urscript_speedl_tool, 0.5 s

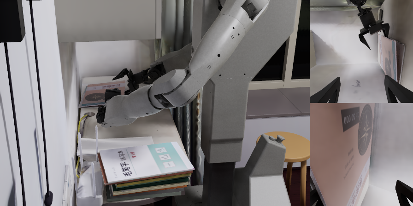R -186 862 2161, -90 42 11, -42 -91 -1, 89. L -170 785 1850, 12 1 99, -2 100 0, 59. Camera 924, 0 40 91, 100 0 0

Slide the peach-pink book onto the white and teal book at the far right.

speedl(in_tool([-0.005, -0.022, -0.051, 0.08, 0.00, -0.01]), a=5) # right
rq_move(0) # right
speedl(in_tool([0.000, 0.000, 0.000, 0.00, 0.00, 0.00]), a=5) # left
rq_move(86) # left
